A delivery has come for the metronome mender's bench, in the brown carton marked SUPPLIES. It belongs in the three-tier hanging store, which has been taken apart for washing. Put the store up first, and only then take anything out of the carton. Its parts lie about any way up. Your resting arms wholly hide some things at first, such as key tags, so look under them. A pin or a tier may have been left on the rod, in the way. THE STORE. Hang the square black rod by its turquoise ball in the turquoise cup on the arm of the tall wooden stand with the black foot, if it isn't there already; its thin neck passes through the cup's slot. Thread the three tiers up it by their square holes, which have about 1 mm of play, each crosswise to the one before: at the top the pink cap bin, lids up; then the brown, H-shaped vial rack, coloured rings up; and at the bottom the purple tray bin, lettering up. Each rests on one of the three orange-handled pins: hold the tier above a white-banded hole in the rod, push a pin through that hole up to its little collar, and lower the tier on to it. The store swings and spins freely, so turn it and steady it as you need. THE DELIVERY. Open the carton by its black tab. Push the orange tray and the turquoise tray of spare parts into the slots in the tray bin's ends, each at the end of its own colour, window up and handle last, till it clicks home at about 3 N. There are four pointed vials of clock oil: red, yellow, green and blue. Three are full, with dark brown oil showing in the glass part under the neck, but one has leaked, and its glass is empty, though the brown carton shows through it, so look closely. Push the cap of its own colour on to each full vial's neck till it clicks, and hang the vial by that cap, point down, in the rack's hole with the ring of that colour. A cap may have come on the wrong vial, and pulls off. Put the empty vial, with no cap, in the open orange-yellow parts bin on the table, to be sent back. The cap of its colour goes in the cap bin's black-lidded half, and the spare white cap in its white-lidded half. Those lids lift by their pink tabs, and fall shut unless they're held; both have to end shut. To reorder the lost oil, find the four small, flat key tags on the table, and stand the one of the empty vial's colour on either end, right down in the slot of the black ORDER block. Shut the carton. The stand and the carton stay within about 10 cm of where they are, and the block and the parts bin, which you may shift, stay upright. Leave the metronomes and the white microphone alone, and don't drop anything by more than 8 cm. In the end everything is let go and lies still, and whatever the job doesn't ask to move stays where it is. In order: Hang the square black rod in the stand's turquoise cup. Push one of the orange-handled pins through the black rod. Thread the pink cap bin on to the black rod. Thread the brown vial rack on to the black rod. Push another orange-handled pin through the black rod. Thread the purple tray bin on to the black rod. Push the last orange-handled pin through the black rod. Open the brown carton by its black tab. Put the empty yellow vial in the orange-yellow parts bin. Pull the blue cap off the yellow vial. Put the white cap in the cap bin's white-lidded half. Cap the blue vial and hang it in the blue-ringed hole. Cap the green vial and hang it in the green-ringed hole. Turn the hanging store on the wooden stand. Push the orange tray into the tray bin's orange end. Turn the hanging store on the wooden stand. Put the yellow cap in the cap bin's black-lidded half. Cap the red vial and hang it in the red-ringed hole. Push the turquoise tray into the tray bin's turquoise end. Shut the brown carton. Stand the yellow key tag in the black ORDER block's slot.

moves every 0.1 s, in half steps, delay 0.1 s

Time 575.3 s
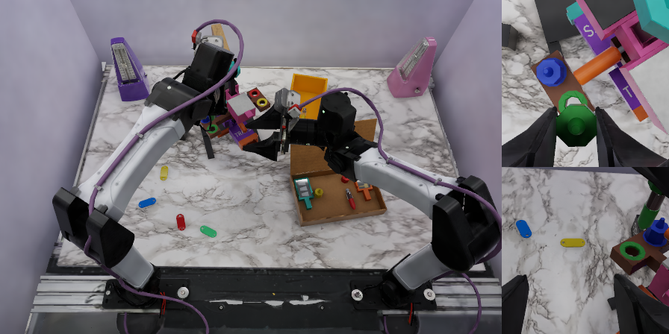C559 R502666372401504512511485598050 L483662394501563578600498500021

R501506498 L487512500496494503490
R501506498 L489512499496494503490
R501506498 L489512499496496503490
R501506498 L494510499
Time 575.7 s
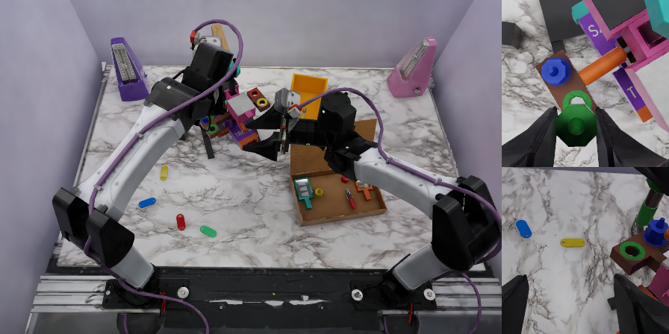C559 R502666372401504512511485598050 L482662394499563577600499502021

R501506498 L496510500
R501506498 L498508499
R501506498 L500508500
R501504498 L500506500
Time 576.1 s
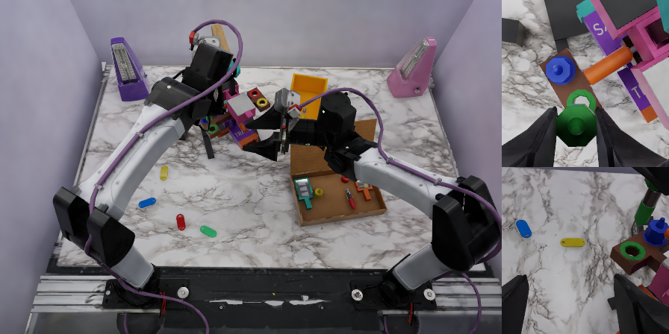C559 R502666372401504512511485598050 L481663394498564577600499503021

R501504498 L500504500
L500506500
L500504500
L500504500
hold
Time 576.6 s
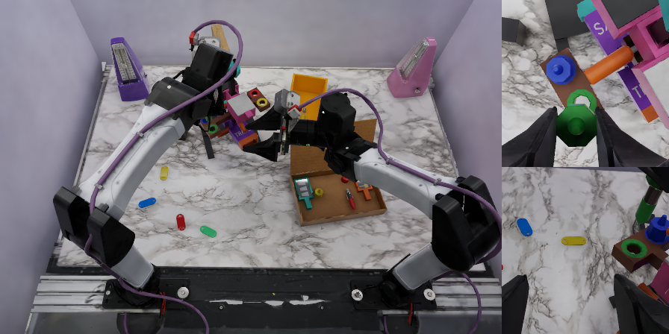C559 R502667372401504511511486598050 L481663394498564577600499503021

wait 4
L504508502
L505514503
L505512503
L510506507
L513502509506500496490
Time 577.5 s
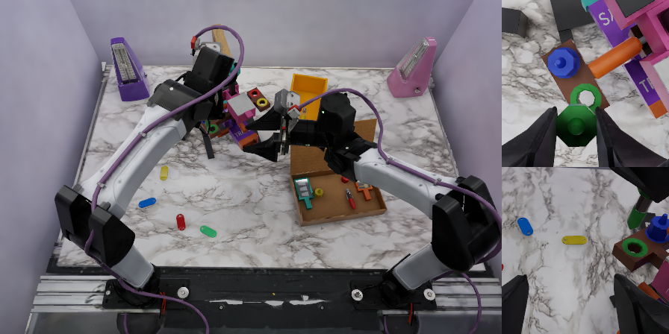C559 R502667372401505511511486598050 L480666393497566575600501504021

L513502509506500496490
L513506509504500496490
L515504510506500496490
L515504510507500495490
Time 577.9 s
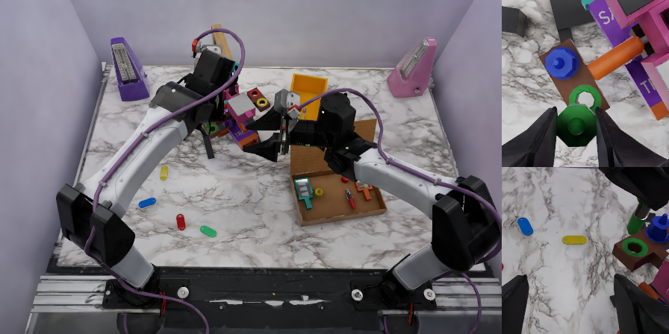C559 R502667372401505511511486598050 L481669394496567574600502504021

L515500510506500496490
L512494508507500495490
L512486508507500495490
L512486508507500495490
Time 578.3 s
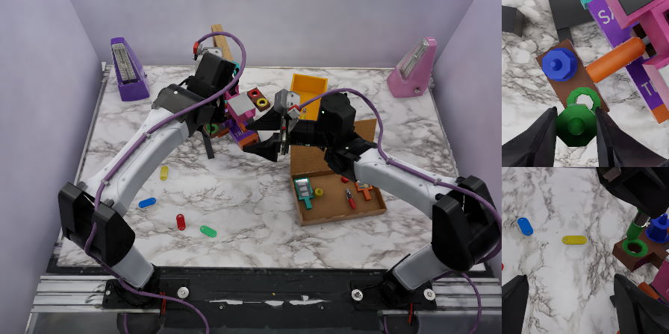C559 R502667372401505511511486598050 L481671394496567574600502504021

L511486505506500496490
L511486505506500496490
L511486505506500496490
L509488504506500496490
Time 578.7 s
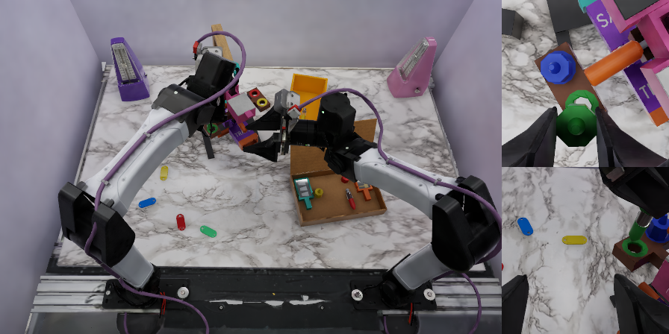C559 R502667372401505511511486598050 L481670395496566575600501504021

L508490502
L506492501
L503494499
L499496497
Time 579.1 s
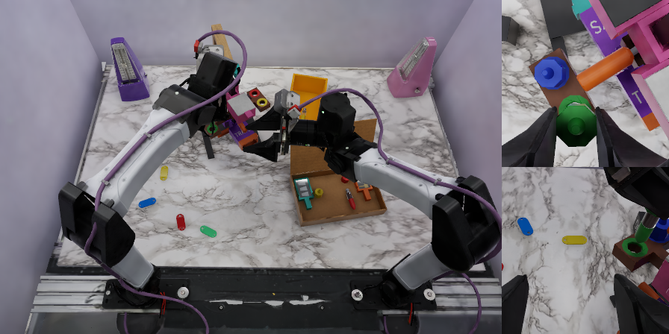C559 R502667372401505511511486598050 L482669395497564576600500504021

L499496497
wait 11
L497504496
L497512496
L497524496
L499536497
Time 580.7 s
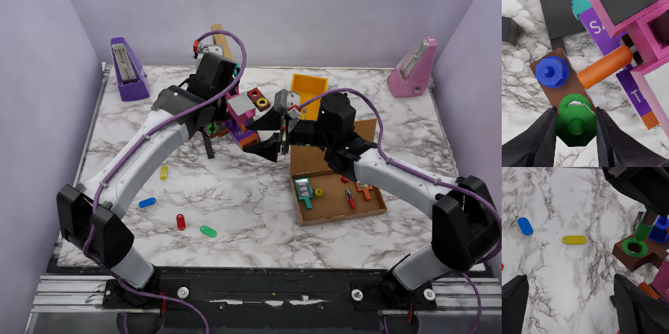C559 R502667372401505511511486598050 L482669395497564577600499504021

L498546504
L496548507
L496546509
L493540510
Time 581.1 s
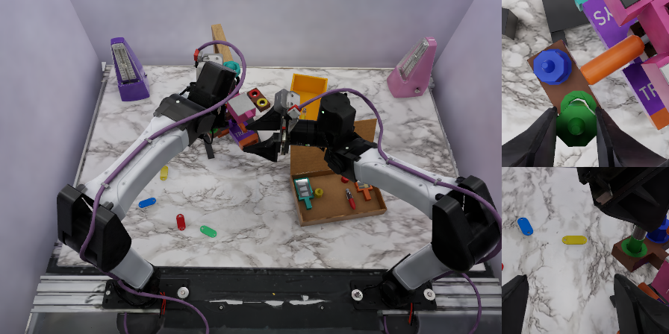C559 R502667372401505511511486598050 L482675394497565576600500504021

L493532510501502498490
L496528509
L496528507
L498526508
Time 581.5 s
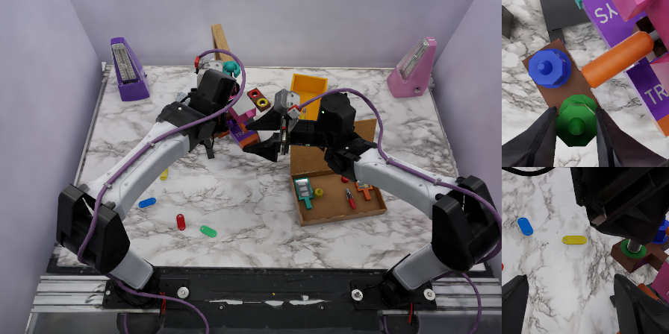C559 R502667372401505511511486598050 L482679394497564577600499504021

L499528506
L499528506497500501490
L498526504
L498520504
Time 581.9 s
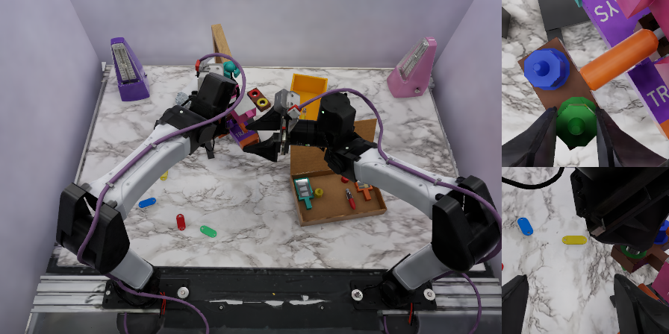C559 R502667372401505511511486598050 L482681394497564577600499504021

L497518505
L496518504
L496518504
L496518504
L498518504
L498516504
L498514504
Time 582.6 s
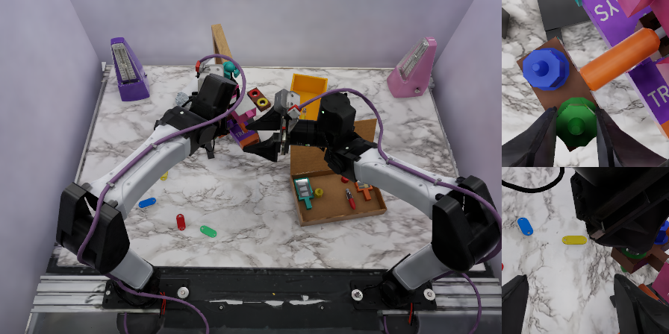C559 R502667372401505511511486598050 L482682395498564577600499504021

L498512504
L499510502
L500510500
L499510497
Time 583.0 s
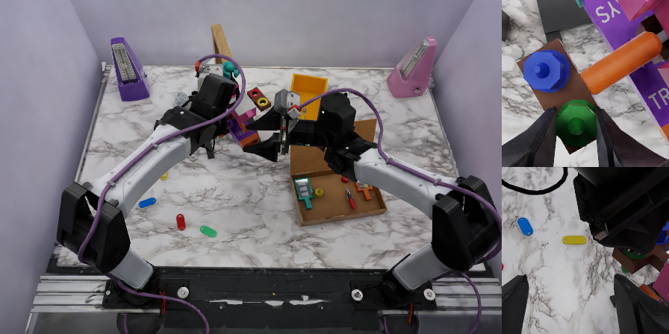C559 R502667372401505511511486598050 L482682395497563577600499505021

L499510497
L498510495
L498510495
L498510495
L498510495
L498510495
L498510495
L498508495
L498508495
L498508495
L498508495
R525514499494510495481 L498508495496502503514
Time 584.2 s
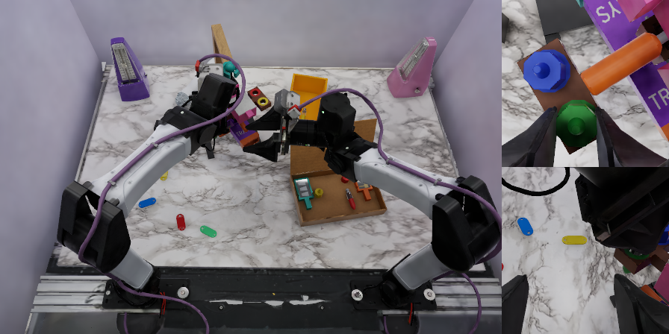C559 R502667372401505511511486598050 L482682396497563577600498505021

R553530497488522492481 L498508495496502503512
R566540497485528490485 L498508495496502503510
R578550501482534487500 L498508495
R581556511480538486500 L498508495
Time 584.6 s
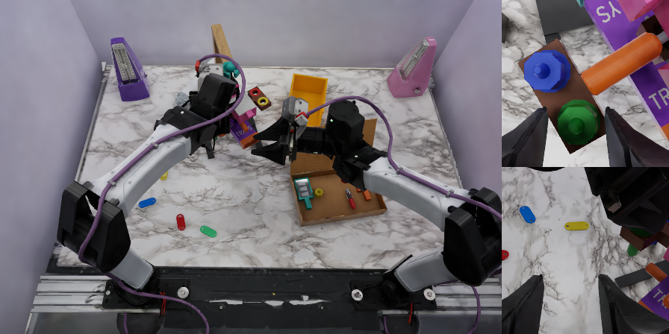C559 R508669369402507517516488598031 L482682396497563577600498505033

R574560512478536487500 L498508495
R578566510476538486500 L498490490497500501500
R579566508474538485500 L501472485
R578566505474538485500 L503460481
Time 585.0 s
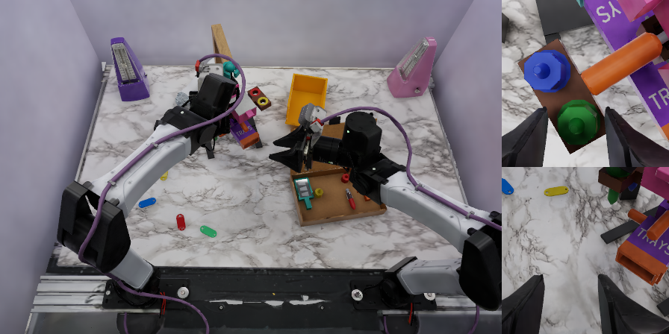C559 R519674368406514532531492595031 L482682396497563577600499505033

R582566505473540487500 L502446474500498500500
R585568504473542487500 L504434470505498498500
R572564504477536488500 L507432477509496496500
R574562503475538488500 L509420473514498494540
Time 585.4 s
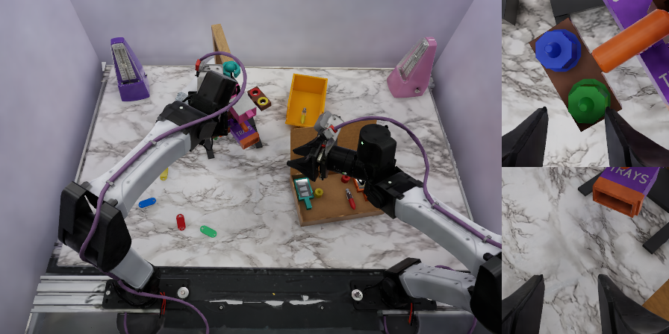C559 R531680368414522547547497588031 L481681392495568573600503504033

R579562503475538488500 L506410470518500491540
R572560503477536488500 L505406476521498488540
R578562501475538488500 L500412487529510483513
R580566497475538488500 L499426497533522478508
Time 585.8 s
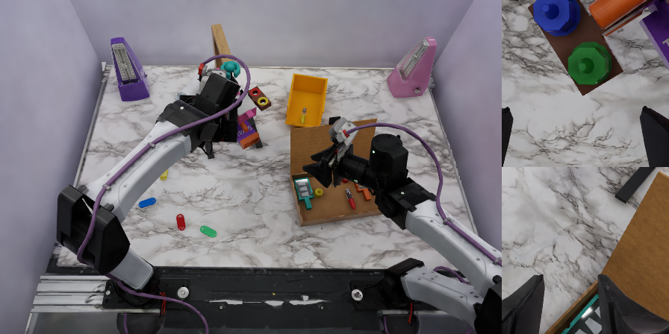C559 R541686367424529558561500579031 L481680387495572569600506501079

R572562498476534490500 L501440503532524480500
R580564497474538489500 L502446510533532478500
R580564495474538489500 L511442519538536477500
R571560497476534490500 L515440519538534478500
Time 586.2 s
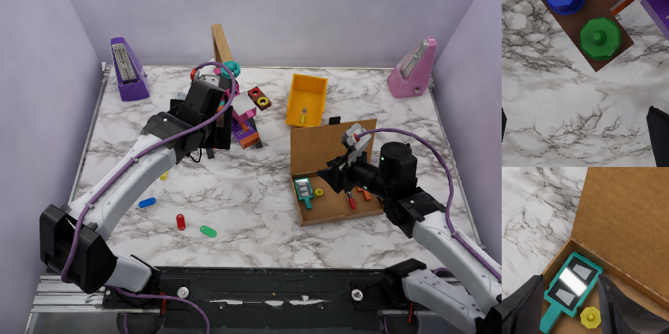C559 R551691367435536567573502569031 L477681383505571571600502491083

R577562494474536489500 L516432517540538478500
R580564493474538489500 L522424520544542475500
R571560493476534490500 L517430520541536476500
R576562491476536490500 L516430517542538478500
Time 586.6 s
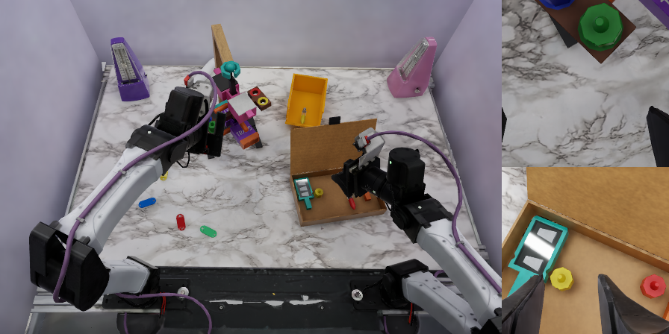C559 R562697366449544574583503556031 L475683382519567571597498476083

R580562488474538489500 L521428517545542478500
R572556491478534491500 L521428517542538478500
R577558489476536490500 L516428517542540478500
R579560486477536488500 L520424519544544479500
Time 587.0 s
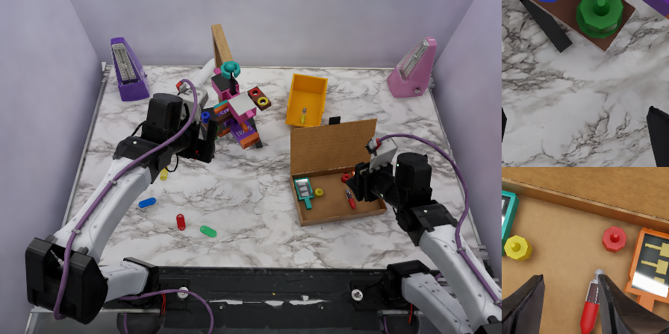C559 R573702365463552577591502542031 L474685381534563570592493462083

R571556488478532491500 L519428516543540481500
R574560486477534488500 L519434516543542481500
R572560485477530488500 L522436518542544483500
R572560486475530488500 L519438521542542483500
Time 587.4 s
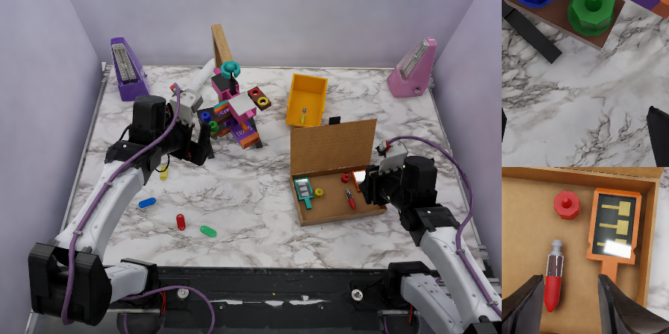C559 R583707364478559578596500527031 L473686382548557567585489448083

R547538495484522492500 L519436529544544484500
R521516506493512496500 L520438532543544486500
R504496513500504500500 L519438534541542485500
R503496513 L521436526539534488500
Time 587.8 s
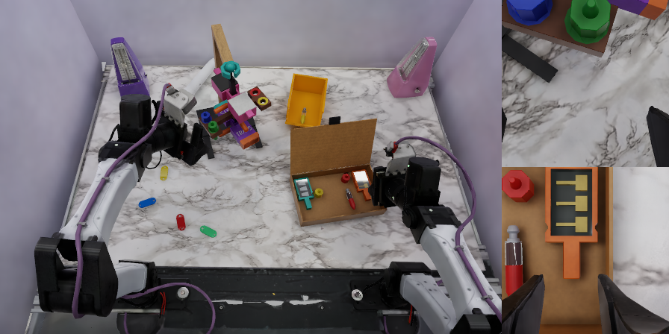C559 R589711363488563577599498517031 L472686384561550561575488435083

R503496513 L522432529538530490500
R503496513 L521432530538528492500
R503496513 L516434535538526492500
R503496513 L513432538538524492500
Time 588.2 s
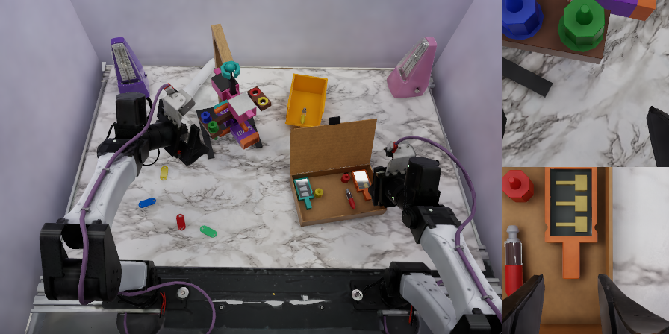C559 R589711363488563576599498517031 L472688385570545555566487426083

R503494513 L512424539540522491500
R503486513 L513420540540522491500
R501484512506502501500 L513422536539520493500
R500488509 L514424529536516495500
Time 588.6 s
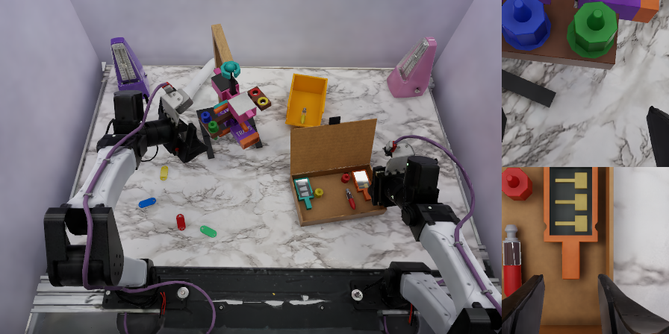C559 R589712364488564576599499517031 L472689388575542551561487422083

R498496504 L513424524535512497500
L512424521533508496500
L510426521531508495500
L510428521530506497500
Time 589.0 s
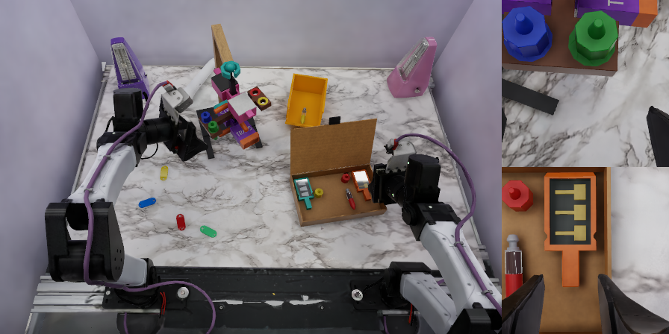C559 R589710365488563577599499516031 L473688389577540550558489419083

L509434518529506496500
L504448513523504498500
L504466504514502498500
L502482501507500499500
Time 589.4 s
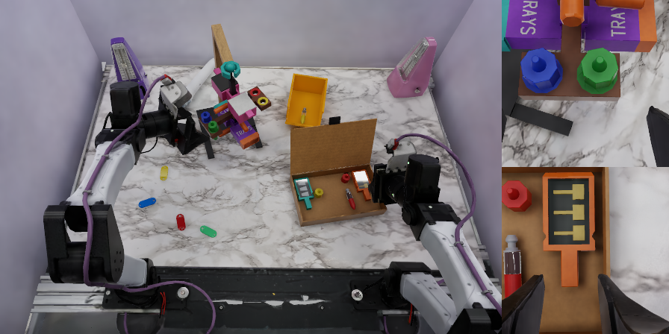C559 R589710365488563577599499516031 L474681391579533551556496417083

L500494500
hold
L498506499
L498506499
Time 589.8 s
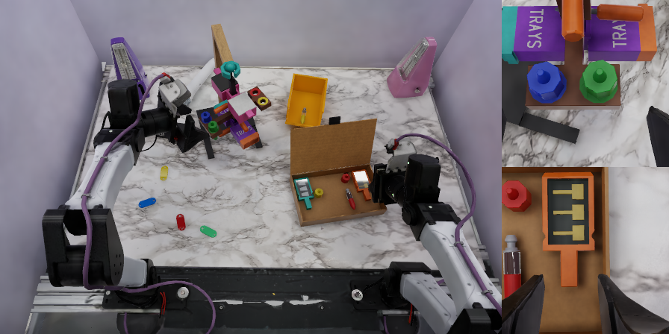C559 R590710365489563577599499516031 L474679392579531552555500417083

L499506497
L498506499
L501506498
L499506497
L498506499
L498506499
L498506499
L500506500
L500506500
L500504500
L500504500
L500504500
R496528503500500500490 L511528501497500496500
R493548505502500501490 L520550501495502493500
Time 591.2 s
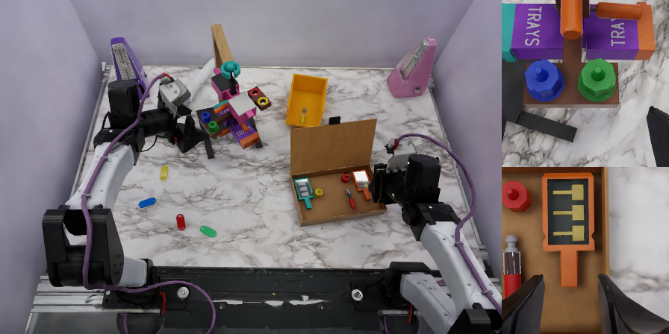C559 R589710365489562577599499516030 L474679391579532552556498417083

R492560507502500501492 L522560500496502491500
R495544506 L524562510497502492500
R498514513 L524546519504500493500
R501496516507502499500 L522532524510500494500
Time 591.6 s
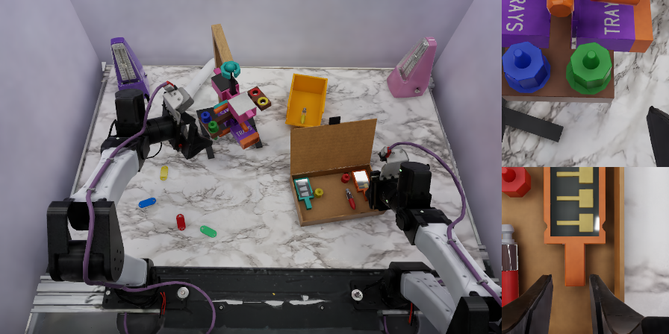C559 R588718364488564576599499517021 L476687391580531551556492417083

R501498512 L515522519511500496500
R502502505 L513510520511500496500
R501506503 L513502520512500499500
R502506501 L515500519511502501500
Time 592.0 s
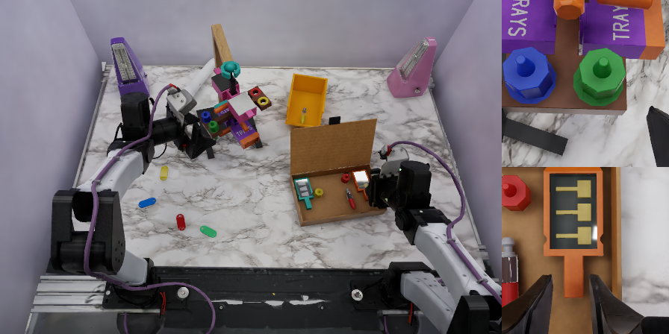C559 R588717366488562578599498516021 L478689394581528552556494417083

R500506500 L517502520509502500500
R501506498 L516500521509502500500
R499504497 L515494523511500501500
R499504497 L512490521511500501500
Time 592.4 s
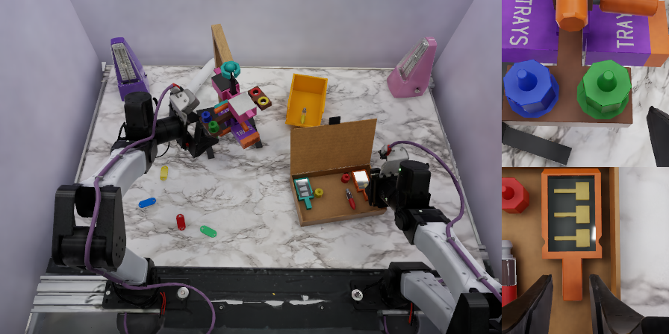C559 R588718366489562578599498516021 L479690395581527552556495417083

L511486519511500501500
L507488517509500500500
L506490514509502500500
L507492513507502499500
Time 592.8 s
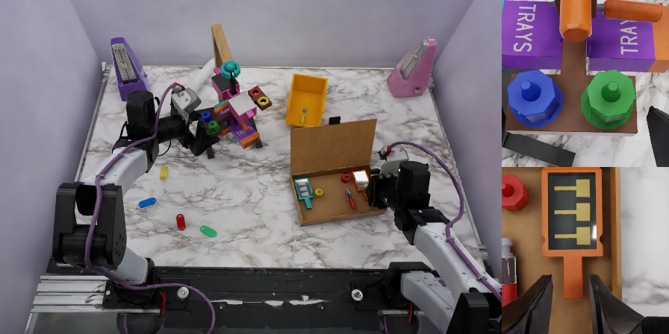C559 R588718366489562578599498516021 L480690396580527553556496417083

L508492511507502499500
L507492508507502499500
L504494504
L503496504
